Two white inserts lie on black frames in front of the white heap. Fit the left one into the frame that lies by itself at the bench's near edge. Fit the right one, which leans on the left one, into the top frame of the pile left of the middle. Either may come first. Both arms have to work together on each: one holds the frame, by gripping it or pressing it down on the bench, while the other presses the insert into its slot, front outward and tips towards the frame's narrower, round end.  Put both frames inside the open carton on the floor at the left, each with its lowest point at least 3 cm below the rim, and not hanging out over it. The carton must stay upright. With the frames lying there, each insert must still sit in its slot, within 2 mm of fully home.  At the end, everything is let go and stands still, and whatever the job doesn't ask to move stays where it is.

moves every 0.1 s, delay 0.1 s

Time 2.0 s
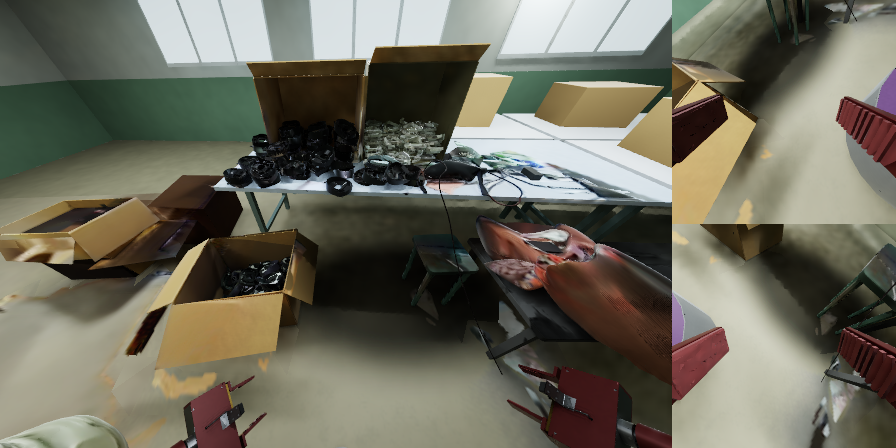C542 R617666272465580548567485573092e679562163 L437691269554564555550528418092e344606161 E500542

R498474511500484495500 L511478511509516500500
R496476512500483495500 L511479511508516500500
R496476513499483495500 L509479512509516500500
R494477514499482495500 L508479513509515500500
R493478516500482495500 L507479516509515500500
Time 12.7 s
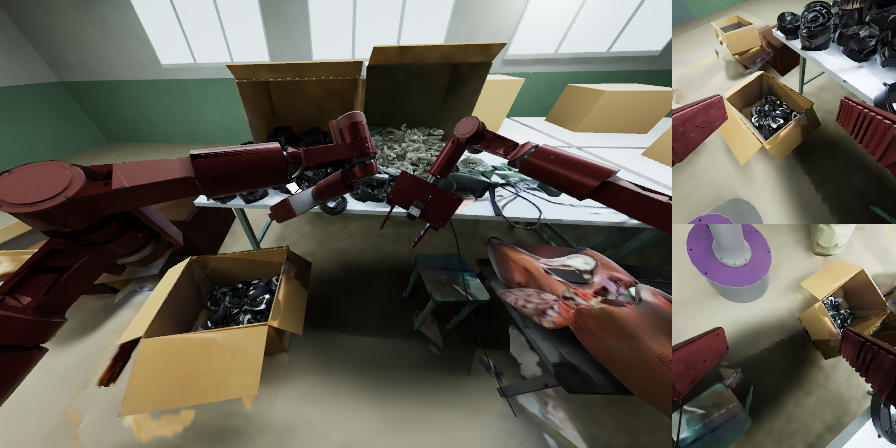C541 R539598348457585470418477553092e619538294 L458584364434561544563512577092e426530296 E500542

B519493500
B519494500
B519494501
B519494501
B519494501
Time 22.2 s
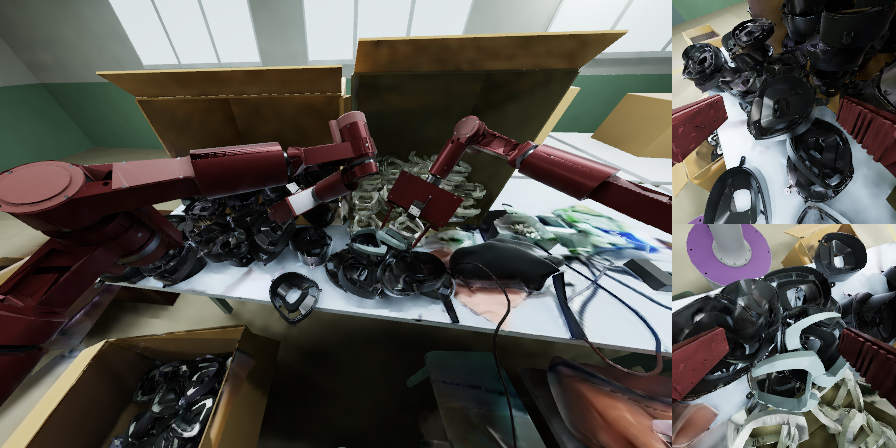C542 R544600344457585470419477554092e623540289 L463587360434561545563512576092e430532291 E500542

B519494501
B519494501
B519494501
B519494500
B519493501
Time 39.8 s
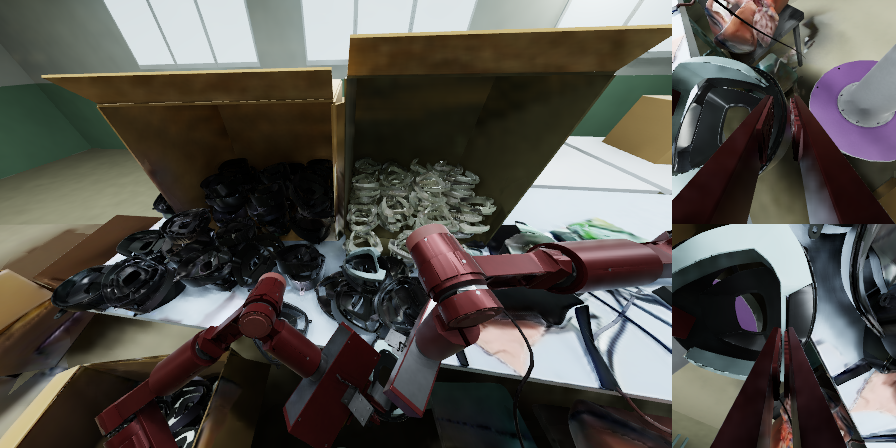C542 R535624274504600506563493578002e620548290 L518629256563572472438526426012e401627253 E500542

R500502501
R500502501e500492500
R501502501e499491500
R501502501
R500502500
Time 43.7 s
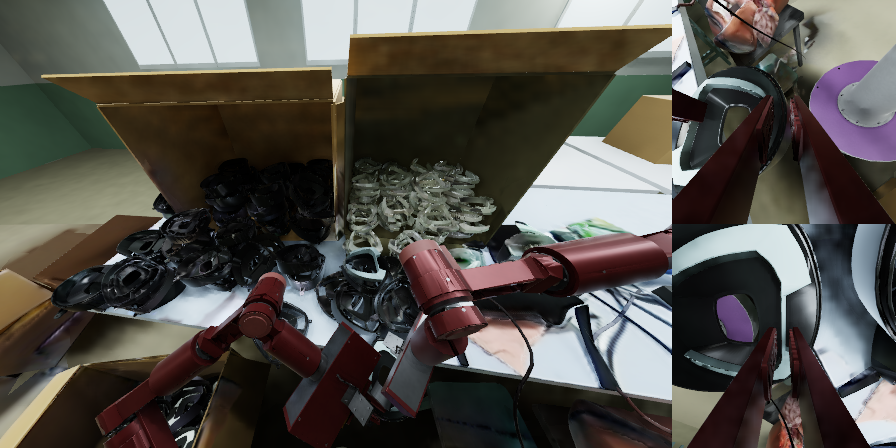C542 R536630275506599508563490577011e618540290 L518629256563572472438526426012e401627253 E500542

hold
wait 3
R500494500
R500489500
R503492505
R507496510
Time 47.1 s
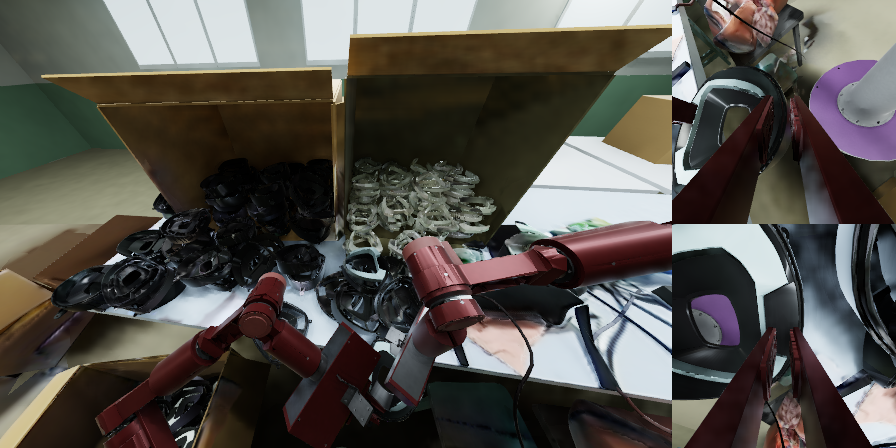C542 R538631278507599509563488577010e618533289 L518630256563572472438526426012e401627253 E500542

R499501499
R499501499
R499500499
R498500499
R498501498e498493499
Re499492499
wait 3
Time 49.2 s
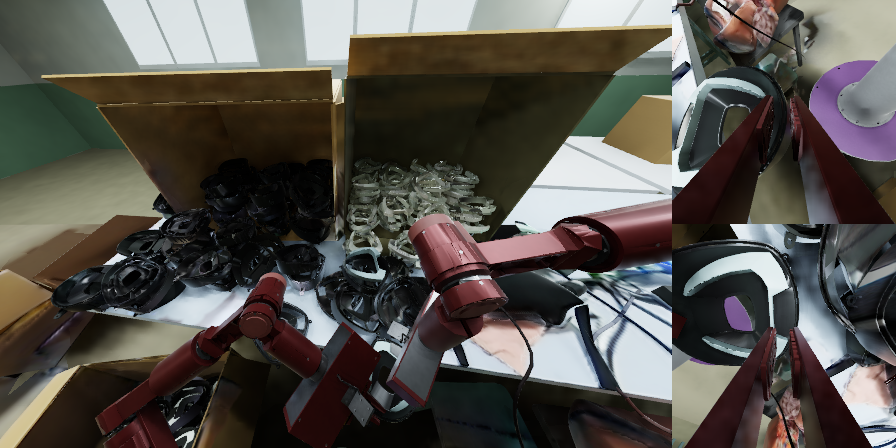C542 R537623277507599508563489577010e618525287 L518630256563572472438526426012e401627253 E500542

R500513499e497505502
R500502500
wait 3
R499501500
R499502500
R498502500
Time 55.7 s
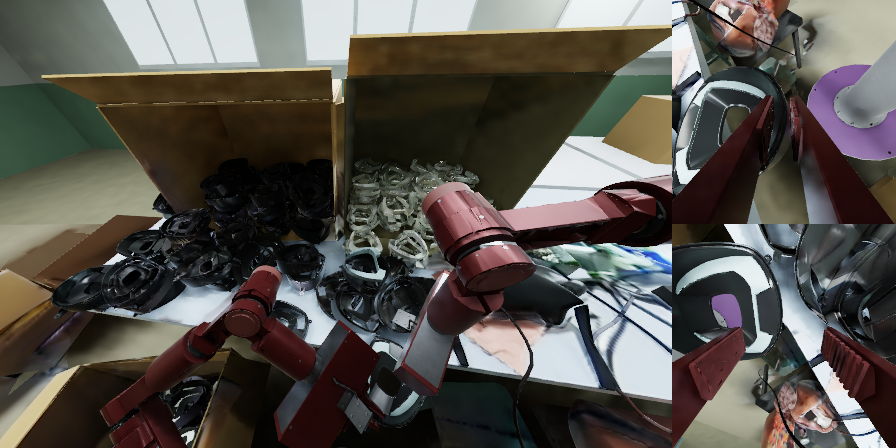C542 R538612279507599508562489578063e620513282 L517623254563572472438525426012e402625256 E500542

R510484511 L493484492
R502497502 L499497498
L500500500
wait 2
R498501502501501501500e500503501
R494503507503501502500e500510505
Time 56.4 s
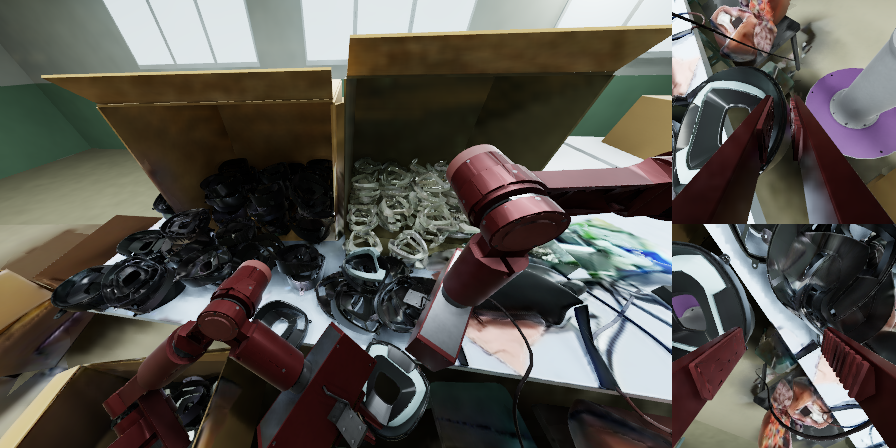C542 R543604284507599509563489577063e627511279 L514615250563572472438526426012e403624258 E500542

R489505513505503504500e500521509
R484506519508505506500e501531512
R479506525510507508500e501539513
R476505530511509511500e502546513
R476502535512512513500e503551510
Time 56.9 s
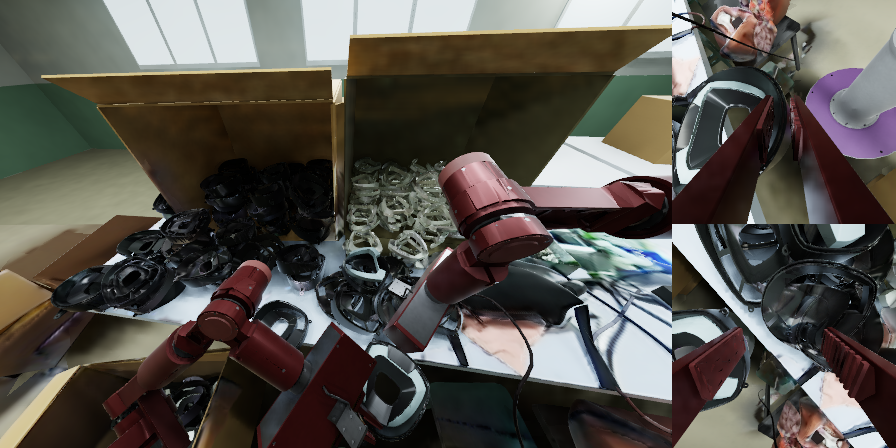C542 R534607294497597523571486569063e626526284 L514615250563572472438526426012e403624258 E500542

R479499539512516515500e503554508
R483497541511518516500e503556504
R489495542511520516500e502555501
R497494542510522516500e502552497
R504494540509521515500e503548494
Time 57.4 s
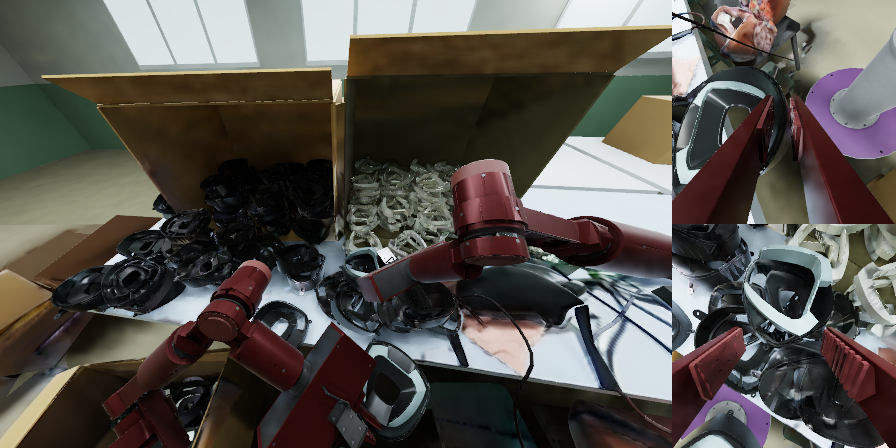C542 R525604317482586548593498538063e628554287 L514615250563572472438526426012e403624258 E500542

R509494536508520513500e502542493
R512496529506517511500e502534493
R511498521504513508500e502525493
R508499512502508505500e500514496
R503499504501503502500e500505498
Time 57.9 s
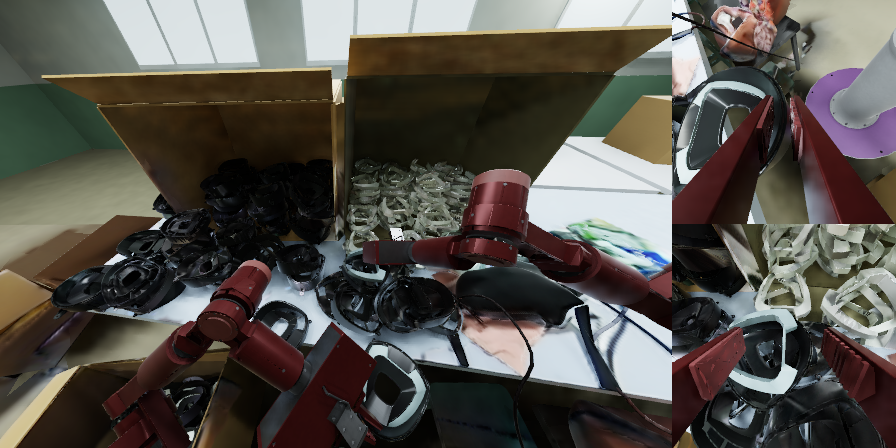C542 R530602333484576563599514508063e629572284 L514615250563572472438526426012e403624258 E500542

hold
hold
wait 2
L499500500499500500490e500501498
L497499499496499498490e498507490
L494498498493498495490e495515478
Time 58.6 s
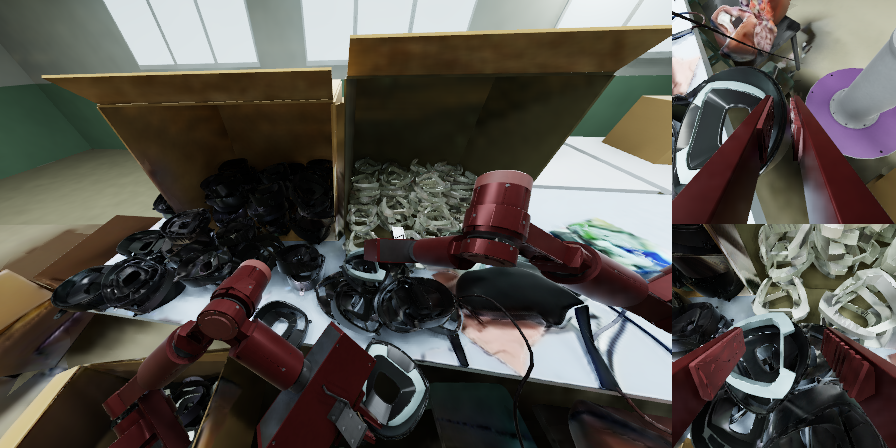C542 R531602333484575564599515507063e629574283 L514615250564571471438525426012e403625256 E500542

L490499497489496493490e492522466
L486500496486494492490e491526455
L481502496484493491490e490527444
L475505497482491489490e488526434
L469509497481489489490e486523423
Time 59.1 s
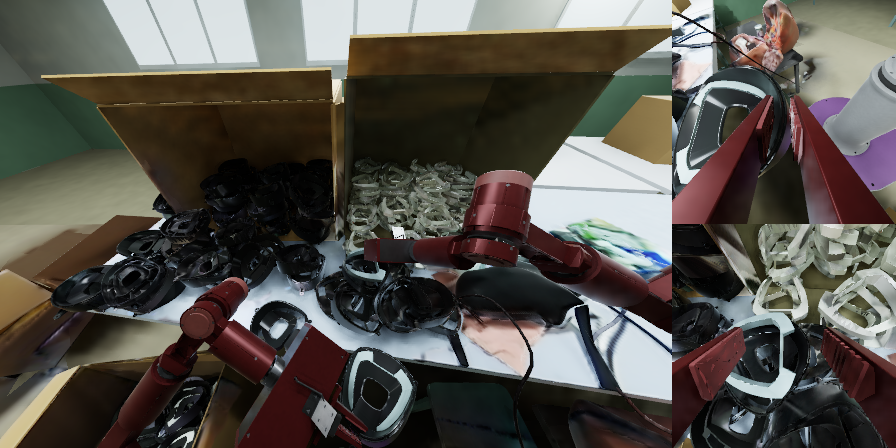C542 R531602333484575564599515507063e629574283 L507614249577553463449515415012e398636234 E500542

L463514496480488490490e487516418
L457520495480486491490e487508411
L452525491481484493490e486499407
L448528485481483494490e487489406
L444530481482483496490e488480409
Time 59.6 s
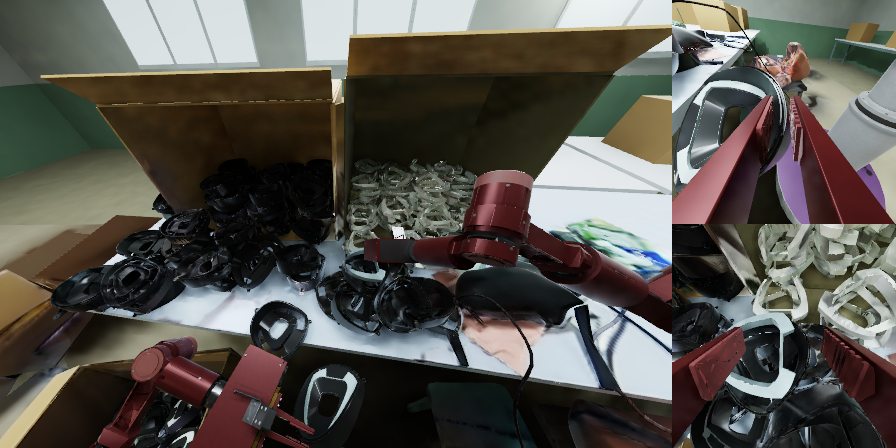C542 R531602333484575564599515507063e629574283 L484624246592526472474490404012e391641190 E500542

L442530475483484499490e488471415
L442528471485484501490e489464421
L444525468486485502490e491459428
L447521465488487504490e492457438
L451517466490489505490e493457448
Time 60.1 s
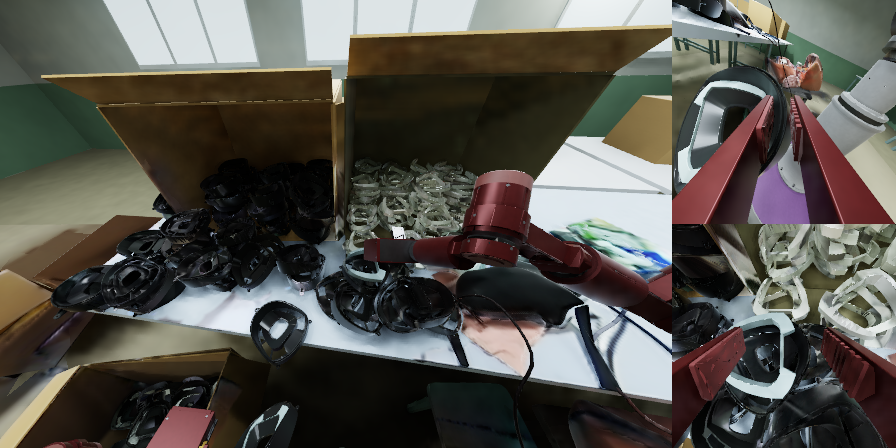C542 R531602333484575564599515507063e629574283 L453638233597522495503464407012e385625148 E500542

L457513469491491504490e494460458
L466508474493493504490e495466469
L475504480495495504490e497474478
L486502487497497502490e499485487
L495501495e500495496
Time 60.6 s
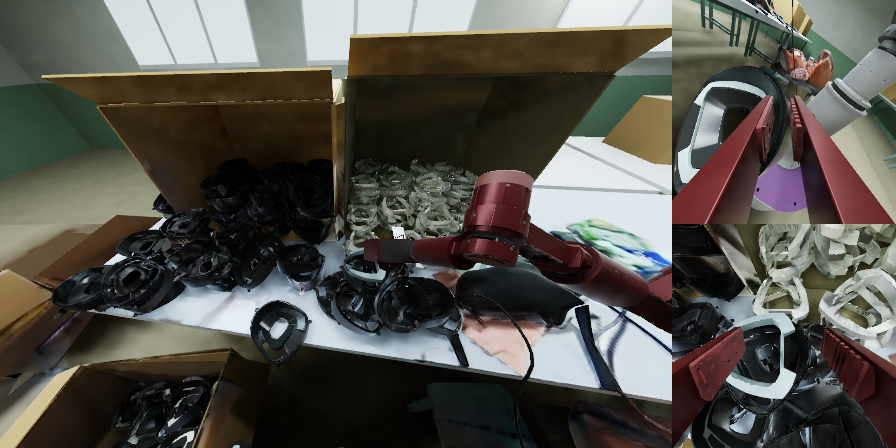C542 R531602333484575564599515507063e629574283 L435643220596529505519454413012e382607130 E500542

hold
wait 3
L496505504500499501490e499502502
L487519515500495504490e499507506
L473538529501491508490e500514511
L457555542502486511490e500521517
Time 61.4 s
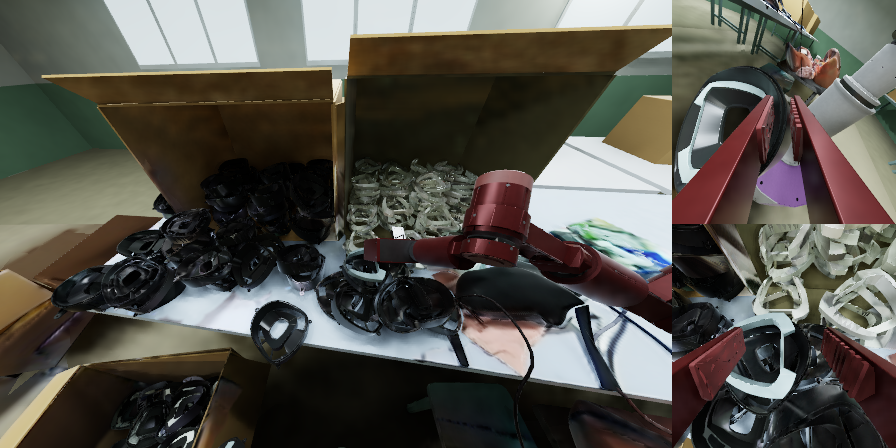C542 R531602333484575564599515507063e629574283 L430649224594533510526454415012e382608130 E500542

L442567552502482514490e501525522
L428574556502480516490e501529528
L416579558502478517490e502531533
L408580555501477518490e502532537
L404579548500476517490e502530540
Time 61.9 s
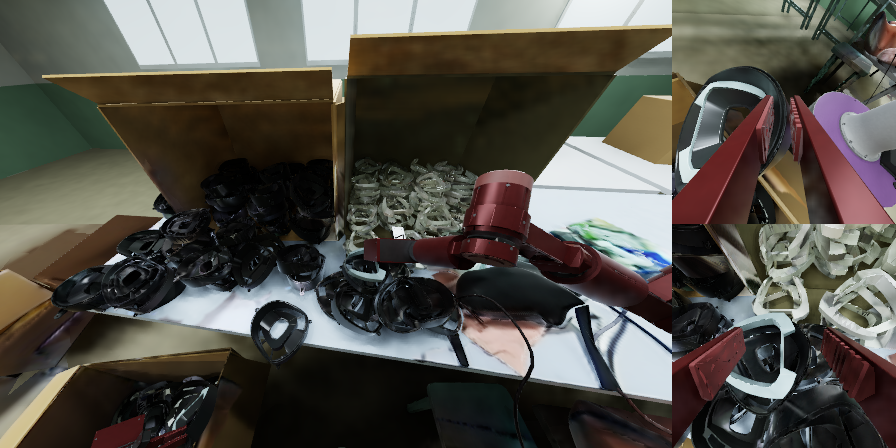C542 R531602333484575564599515507063e629574283 L398684249574555539562468428012e383620142 E500542

L406577541500477516490e502529544
L415574532499478514490e503527546
L427570526498480512490e503524547
L443566521497483509490e502521547
L460559518496486507490e502517545
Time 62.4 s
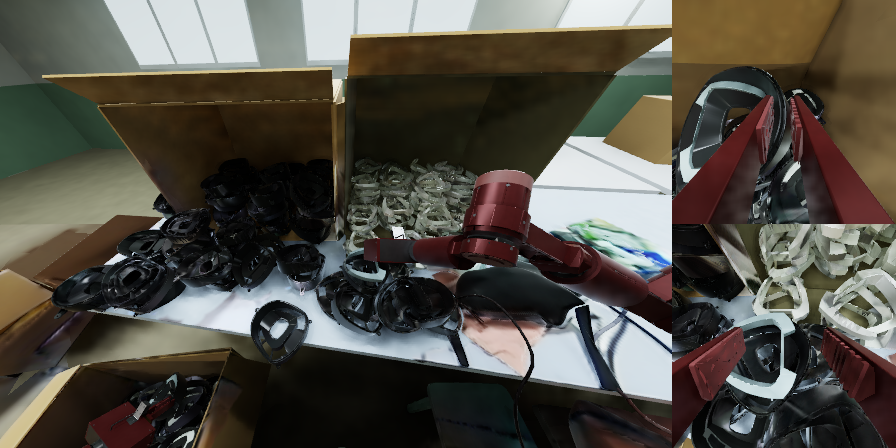C542 R531602333484575564599515507063e629574283 L349727269533572561592491461012e384635165 E500542

L476553517496488505490e503513541
L488544515497491503490e503510536
L497534515498494502490e502507530
L501525511498496501490e502504522
L502514507e501502513
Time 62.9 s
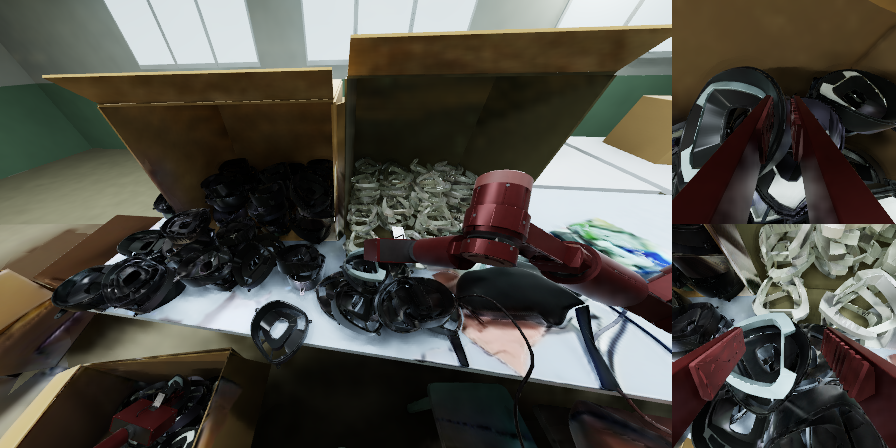C542 R531602333484575564599515507063e629574283 L337755277513579560598498481012e386642185 E500542

L501504504e500501504
hold
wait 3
L500501500
L500502500
L500502501
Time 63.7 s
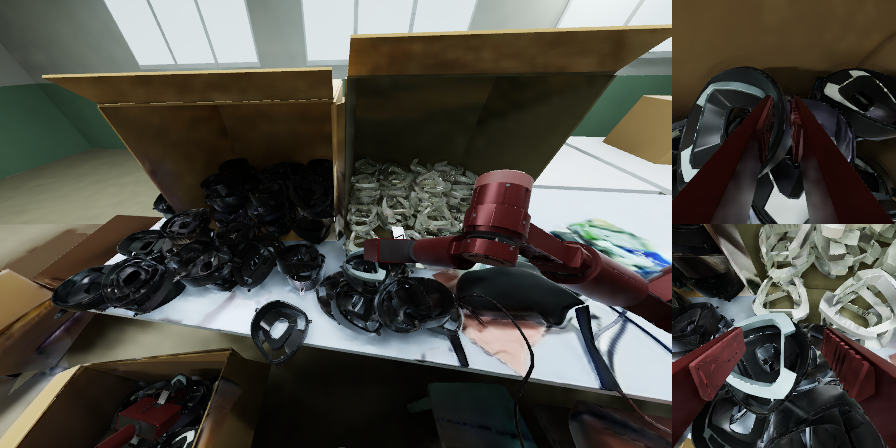C542 R531602333484575564599515507063e629574283 L338758278512579560598498482012e386643189 E500542

L500502500
L500502500
L500503500
L500502501
L500502501
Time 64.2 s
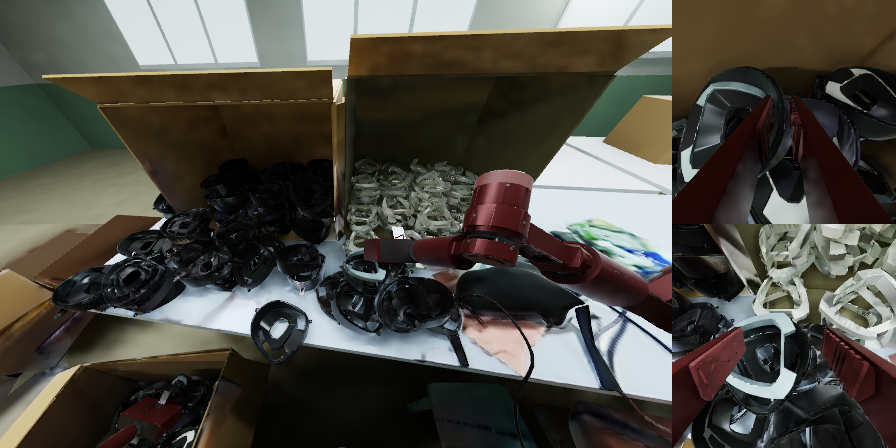C542 R531602333484575564599515507063e629574283 L338759278513579560598498482012e385643190 E500542

L500502500
L500502500
L500503500
L500503501
L500502501
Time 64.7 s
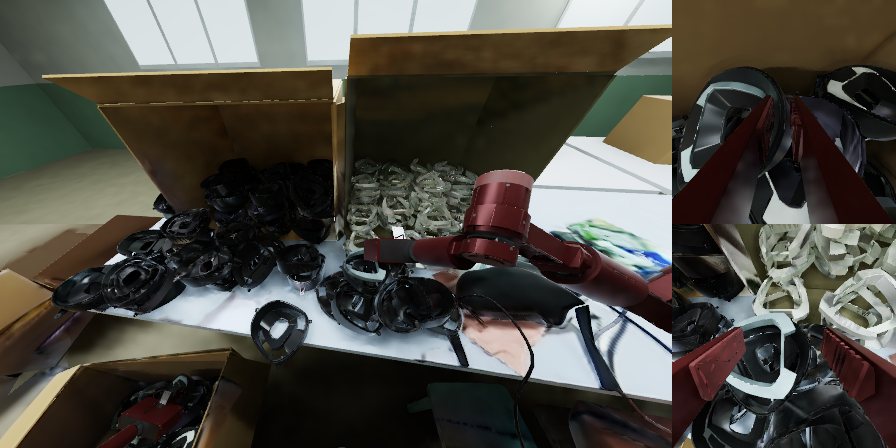C542 R531602333484575564599515507063e629574283 L338760278512579560598498482012e385643190 E500542

L500502500
L501503500
L501502500
L500500500
hold
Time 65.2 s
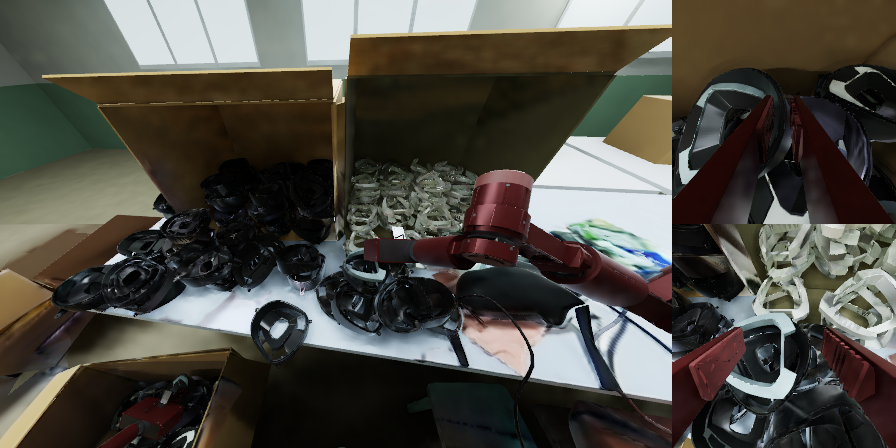C542 R531602333484575564599515507063e629574283 L337761279512579560598499482012e384643191 E500542

hold
hold
L501500500500500500517
L500500500500500500517
L500500500500500500506
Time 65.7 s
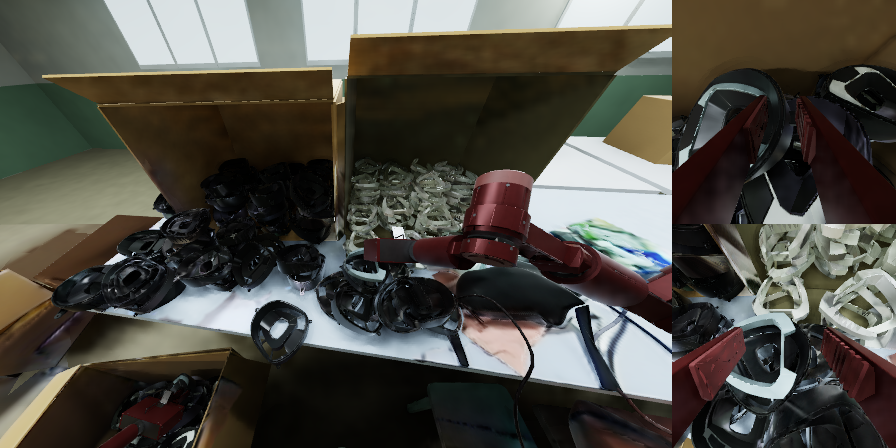C542 R531602333484575564599515507063e629574283 L337761279512579560598498482022e384643191 E500542

hold
hold
hold
L500491501
L500482501
L500468500
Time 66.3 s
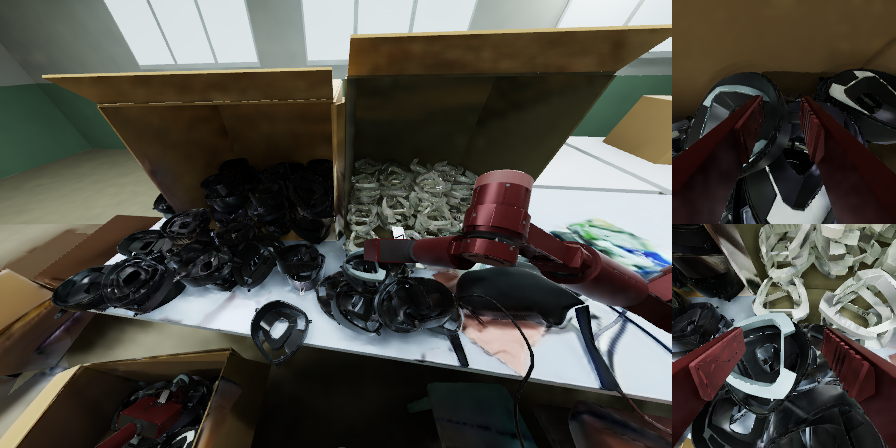C542 R531602333484575564599515507063e629574283 L337759279512579561599498483029e385643191 E500542

L500456499
L502450498
L501447498
L501446498500501501540
L500446499500501500540
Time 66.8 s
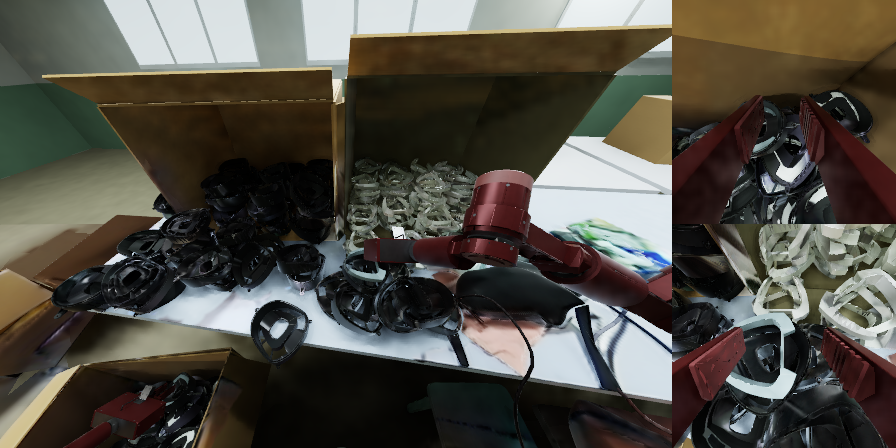C542 R531602333484575564599515507063e629574283 L336732279511579561599499483040e390640176 E500542

L500450499500501500525
L500455499500500501508
L500458500
L500459500
L500478500
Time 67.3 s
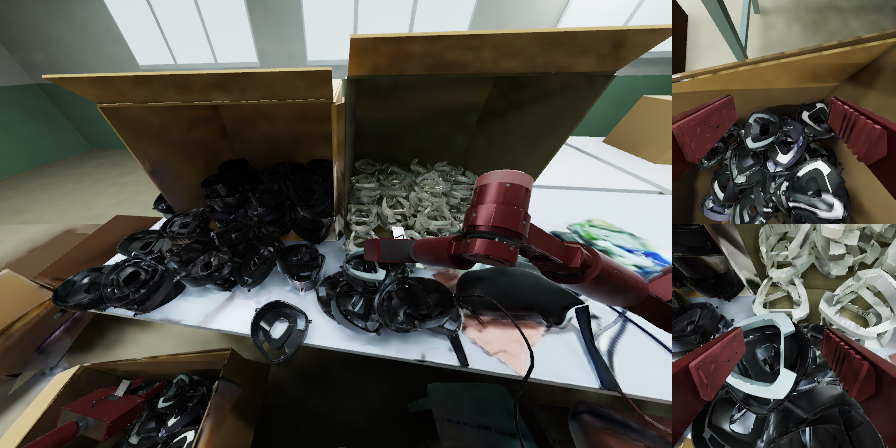C542 R531602333484575564599515507063e629574283 L337707279512579561599498483076e390638167 E500542

L499495500
hold
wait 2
L501492504501502500500e496499501
L505472512503509501500e486498502
L512446520506518502500e473495504
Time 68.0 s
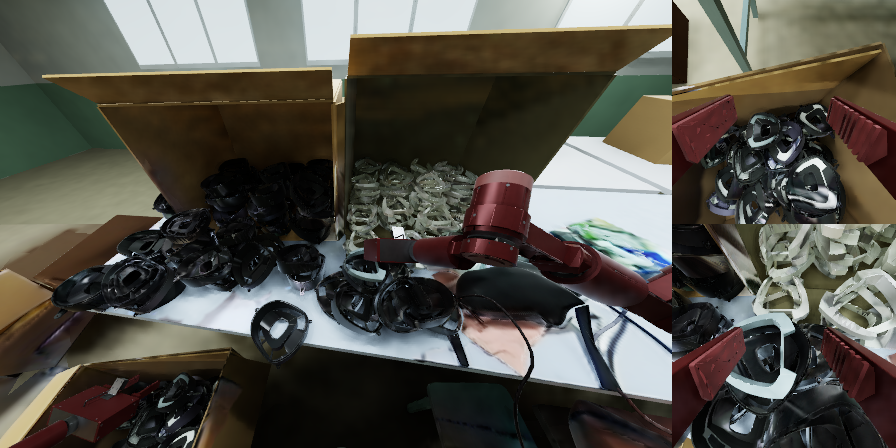C542 R531602333484575564599515507063e629574283 L338700280514578561598499479076e386636166 E500542

L521424523509526503500e462491505
L532411518510533504500e455487506
L544406506510538506500e451483508
L552410489509542507500e451479508
L553420474507543508500e452476508
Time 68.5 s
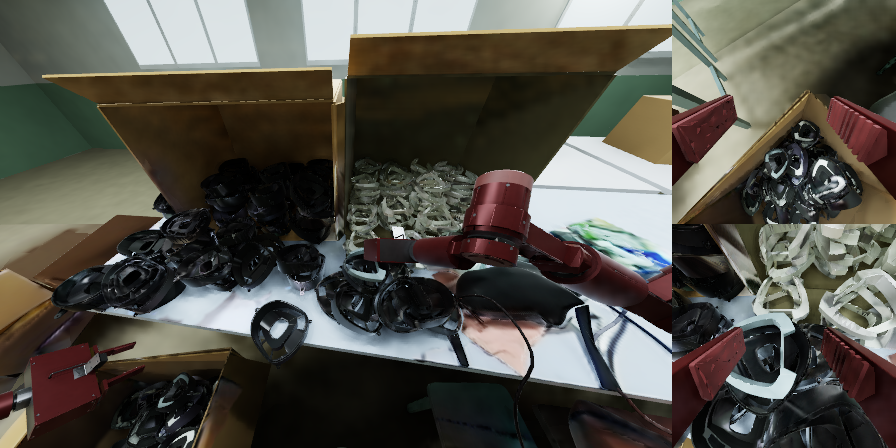C542 R531602333484575564599515507063e629574283 L356657286544570556569513429076e366630169 E500542

L549434463506540508500e457476507
L539449459504535507500e465478506
L527464463502528505500e473482506
L515480476501517503500e485489504
L505493491500506502500e494496501
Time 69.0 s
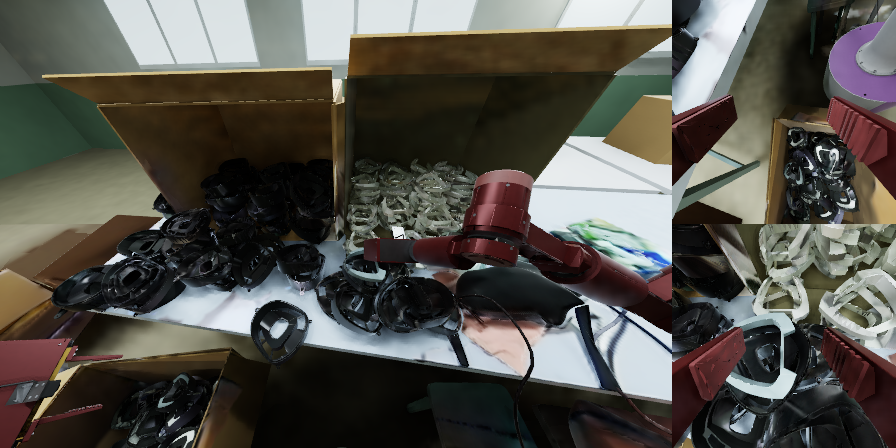C542 R531602333484575564599515507063e629574283 L377628267563573526510525404076e347619173 E500542

hold
hold
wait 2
L503500502501501499500e501502502
L510502506502505499500e502505509
L519503511504510499500e502508519
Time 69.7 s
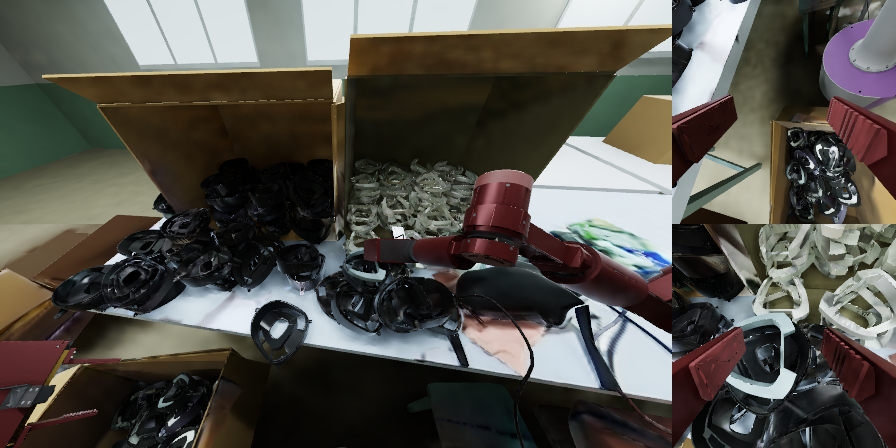C542 R531602333484575564599515507063e629574283 L378627266563574524506526404076e346618173 E500542

L528503517507515499500e503511529
L537502522509520498500e504513539
L544501524511524498500e505512548
L549499527513527499500e506510556
L552496527514529500500e507506563
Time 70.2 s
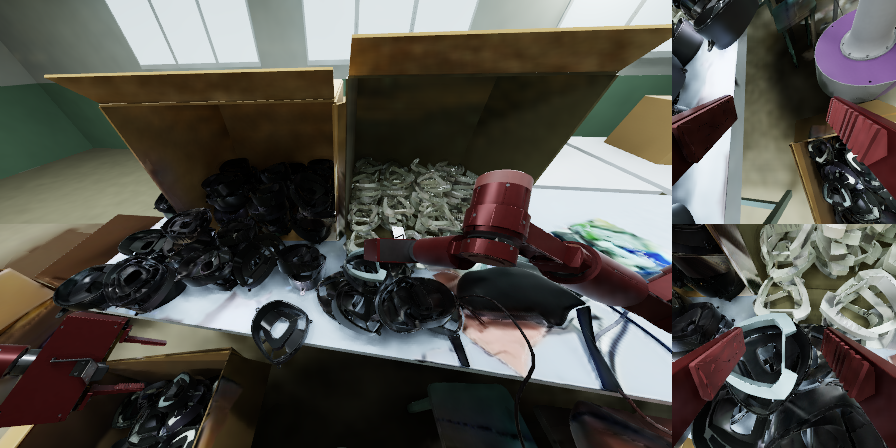C542 R531602333484575564599515507063e629574283 L398629277571569509471541413076e348624194 E500542

L553494527515532502500e508501569
L553493527516534503500e510495573
L551491526517534504500e511488574
L546491523517534506500e512481572
L540490522516534508500e513474572
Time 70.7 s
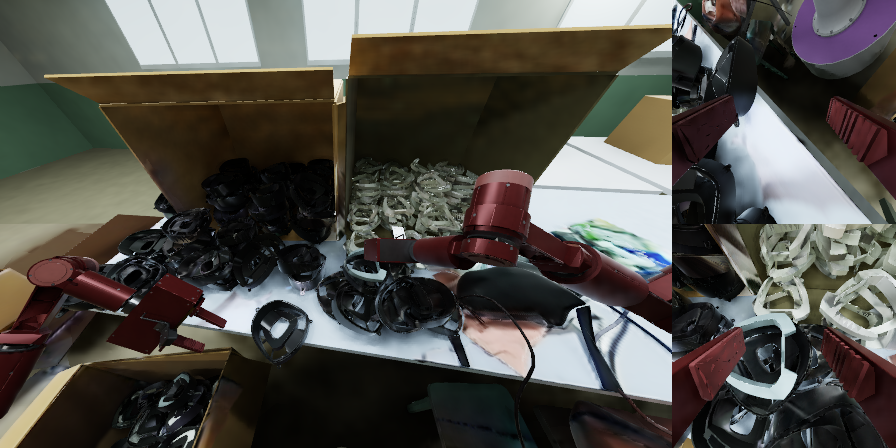C542 R531602333484575564599515507063e629574283 L426627290566574485427557462076e353622230 E500542

L533490521515533509500e513467568
L527491521514531510500e513463561
L520491521513528511500e514460555
L513491520511525511500e513460547
L507491519509521511500e512461539
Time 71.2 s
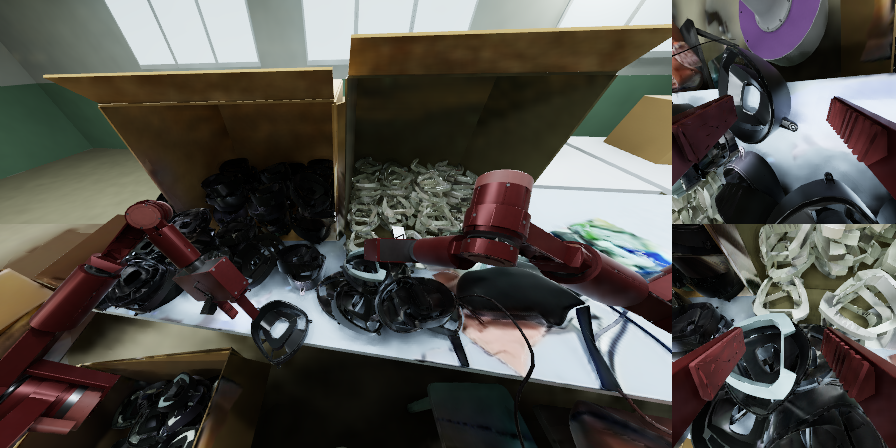C542 R531602333484575564599515506063e629574283 L441623300538589474414544525076e361605262 E500542

L504491517508518510500e510464531
L501492515506514509500e508470524
L499494511504509507500e506478516
L500496506503505503500e503488508
L500498502e501496503
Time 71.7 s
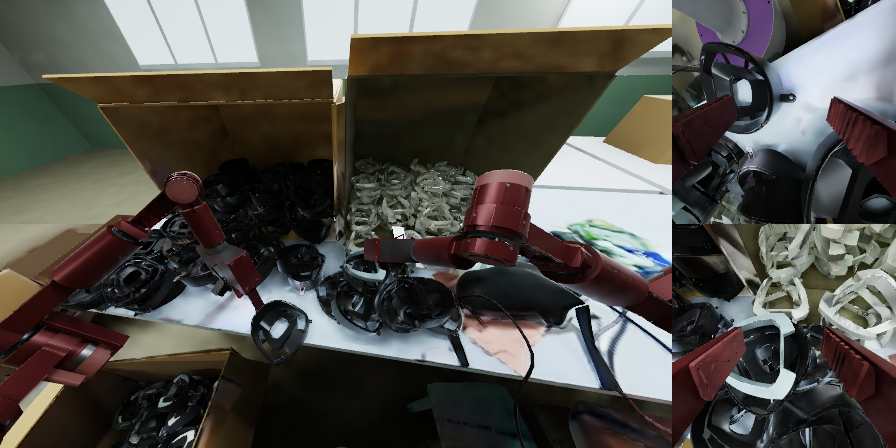C542 R531602333484575564599515507063e629574283 L442620307518596477418527551076e365589276 E500542

hold
hold
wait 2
R498503500497500498460 L503501498498501501460
R496507500494500496460 L505502495496502503460
R495507500493499496475 L507502494496501503474
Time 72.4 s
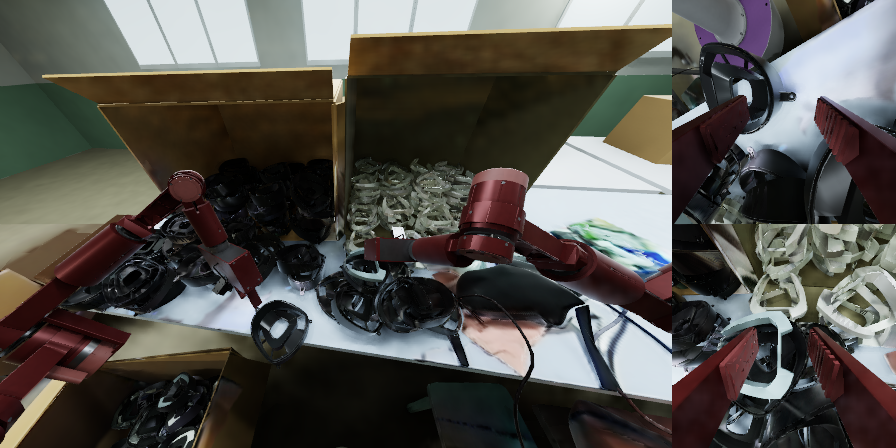C542 R531603333486577562599513505034e628573284 L443620307515596476419526553048e367588277 E500542

R496506500493499496489 L507502494497501502488
R497509499496500498500e495493503 L505507496498501501495
R497512499e501497500 L504512497
R499512500 L502511498
R499511501 L502511498e497501498
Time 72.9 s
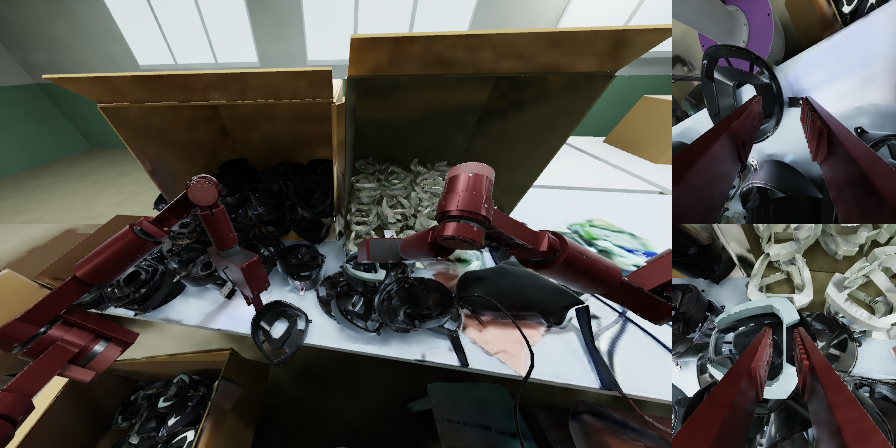C542 R529608333488582556599510506017e624572286 L445623305512595472419526553031e370589279 E500542

R499513500 L503512498e497501498
R500508499 L501508499
R500506500 L501507499
R499508500e502497500 L502508499
R499508500e502495501 L502507499
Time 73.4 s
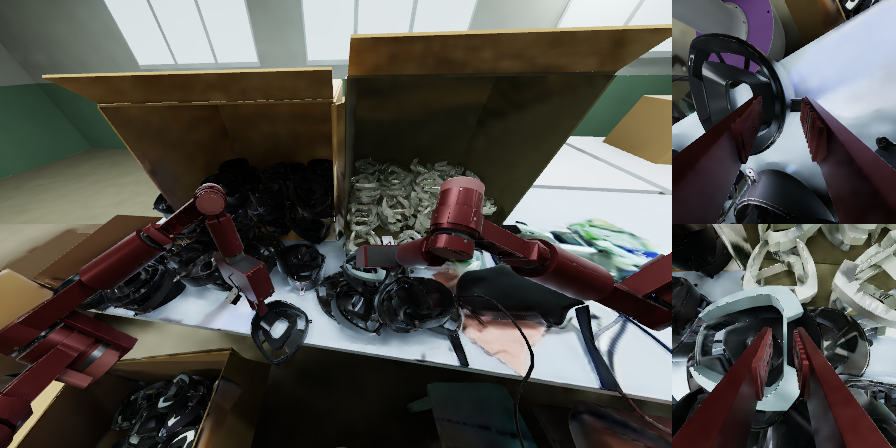C542 R528613333488582556599510506016e624574285 L447628304512595472419526553030e370590278 E500542

R500505501 L501505499
R500502500500500499483 L500502499500500500470
R500500500500500500483 L500500500500500500470
L500500500500500500489
L500500500500500500489
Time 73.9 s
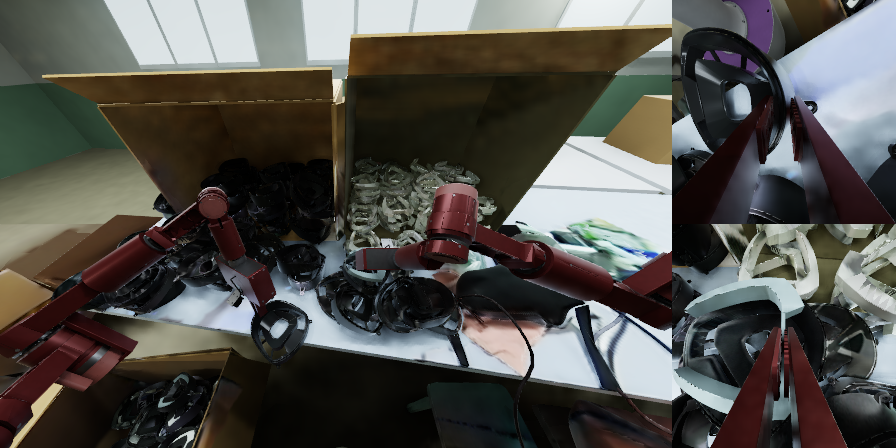C542 R528615333489582555599510506001e625573285 L447630304512595472419526553013e370591277 E500542

L500500500500500500489
R499493499 L500494500
R498487497 L500489499
R496481494 L500484497
R494477492 L500480496
R491473488 L500477494
R489471484e486477509 L500475492
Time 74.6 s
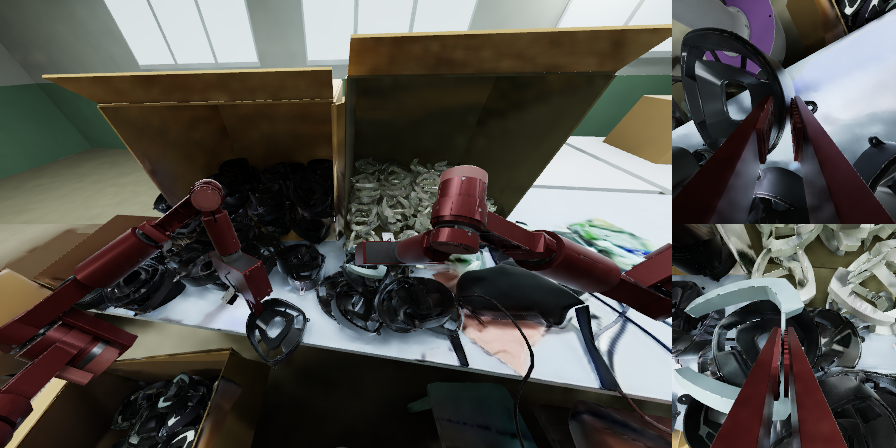C542 R527606330489583555599509505001e622568287 L446623302512595471419526553013e370589279 E500542

R485468479e481474510 L500473489
R482467475 L500472487
R488481484 L499484493
R497495497 L500496499e496493501
Le496494500
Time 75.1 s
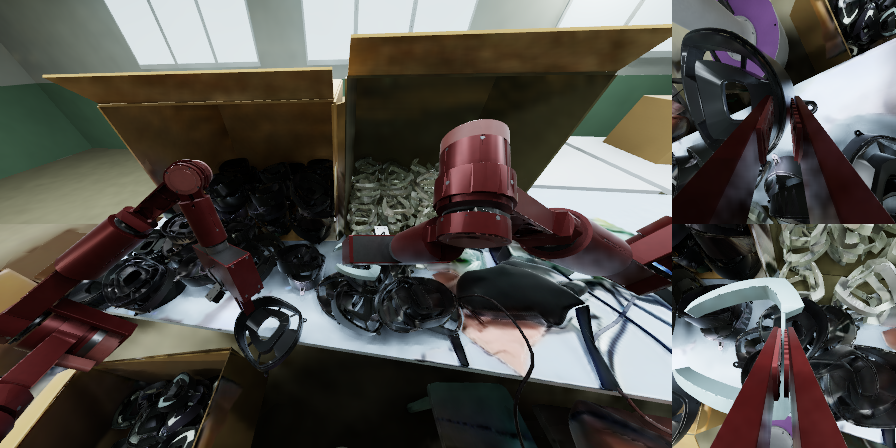C542 R520592321488582556599510506001e613559291 L447611298512595472419526553013e370585281 E500542

hold
hold
hold
L500501499501499500490e499501499
L500504498501496501490e498504497
L501508497501492502490e498508496
